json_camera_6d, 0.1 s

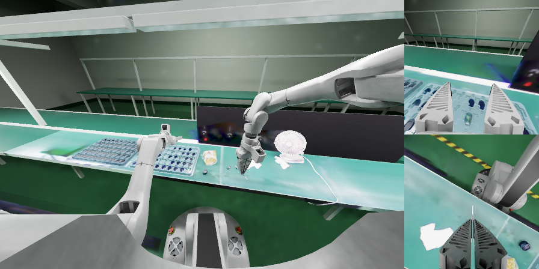R 231 214 674, -1 87 50, -95 15 -28, 5. L -219 26 877, -1 -4 100, 100 -2 1, 119. Base. Camera 570, 0 -87 -50
{"right": {"position": [0.231, 0.214, 0.674], "rotation": [0.316, 0.473, -0.823, -0.949, 0.149, -0.279], "gripper": 0.005}, "left": {"position": [-0.219, 0.026, 0.877], "rotation": [-0.017, -0.999, -0.038, 1.000, -0.017, 0.010], "gripper": 0.119}, "base": [0.000, 0.000, 0.000]}

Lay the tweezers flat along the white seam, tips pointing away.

{"right": {"position": [0.205, 0.209, 0.684], "rotation": [0.226, 0.486, -0.844, -0.974, 0.104, -0.201], "gripper": 0.000}, "left": {"position": [-0.219, 0.026, 0.877], "rotation": [-0.017, -0.999, -0.038, 1.000, -0.017, 0.010], "gripper": 0.119}, "base": [0.000, 0.000, 0.000]}
